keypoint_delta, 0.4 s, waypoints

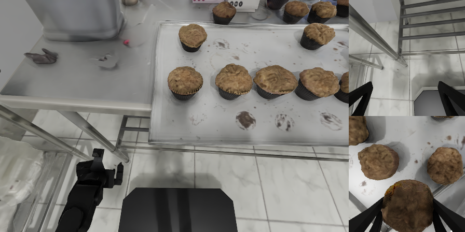R 493 194 233, -21 96 21, 66 -2 75, 65. L -253 597 132, -9 73 67, 99 16 -4, 99. Base. Camera 298, 0 87 50, 100 0 0

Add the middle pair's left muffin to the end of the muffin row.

R503532500503501502497502495 L500500500500500500500500500 B500500500
